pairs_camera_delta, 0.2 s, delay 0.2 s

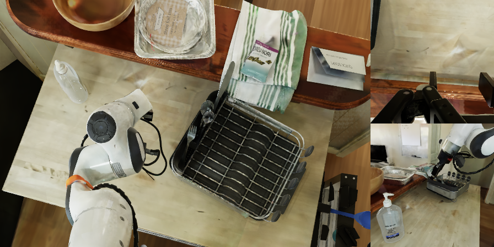R -150 -43 1317, 11 -15 98, -98 -17 8, 50. Camera 1518, 0 -28 -96

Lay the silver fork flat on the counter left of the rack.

position x=+56 y=+29 z=-2 rotation rx=-1.9 ry=+0.2 rz=+4.4 grip=+1
